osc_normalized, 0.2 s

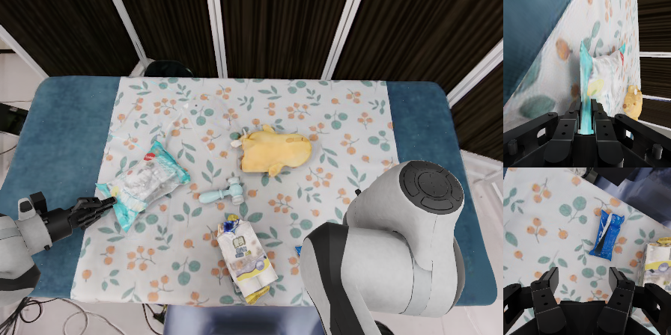R 348 -206 197, 0 0 -100, -50 87 0, 60. L 431 389 38, 58 -65 -49, 34 -35 87, 10. Camera 229 -11 842, 38 2 -92, 5 -100 0

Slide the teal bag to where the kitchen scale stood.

[0.000, 0.000, 0.000, 0.000, 0.000, 0.000, -0.41, -0.103, 0.014, 0.003, -0.004, -0.007, -0.073, 1.00]
